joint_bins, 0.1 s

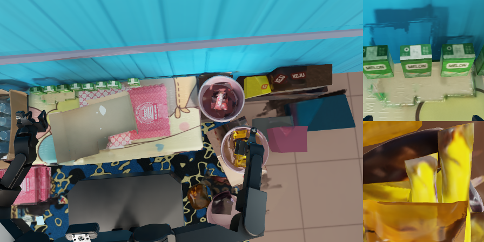R joints -10 73 29 -63 -81 3 65, 291 -641 63, 1 0 -100, -28 -96 0, 79. L joints 33 -50 -43 102 54 35 -40, 534 324 201, 82 0 -57, -1 -100 -1, 59. Camera 342 -328 1377, 9 0 -100, -8 -100 -1

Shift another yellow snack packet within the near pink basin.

127 126 129 130 130 129 128 204 128 128 128 128 128 128 128 153
